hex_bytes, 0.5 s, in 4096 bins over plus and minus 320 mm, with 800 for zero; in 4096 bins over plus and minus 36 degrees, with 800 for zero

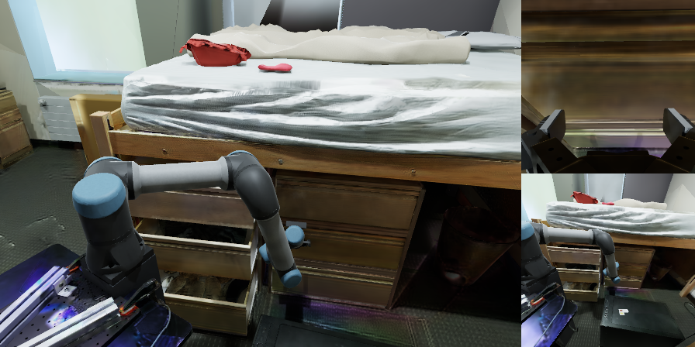R 168 1015 1167, 11 74 67, 99 0 -16, 85. Camera 1432, 0 48 88, 100 0 0

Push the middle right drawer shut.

83280482B800800800011
